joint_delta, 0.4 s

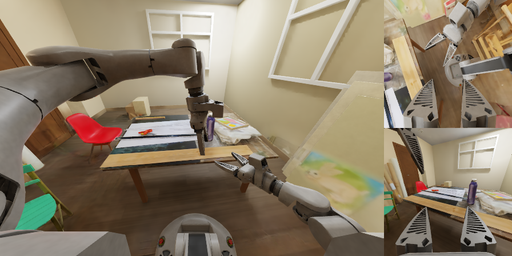R joints -109 -16 15 -139 14 -24 32, 326 -154 271, 82 51 -26, 53 -85 0, 119. L joints -33 28 87 -108 -28 66 -78, 290 -31 388, -5 -17 -98, -97 26 0, 89. Base. Head 0 30. Camera -116 26 725, 86 0 -51, 1 -100 0

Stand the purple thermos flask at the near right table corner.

R500500500500500500500499 L500500500500500500500501 B520497500
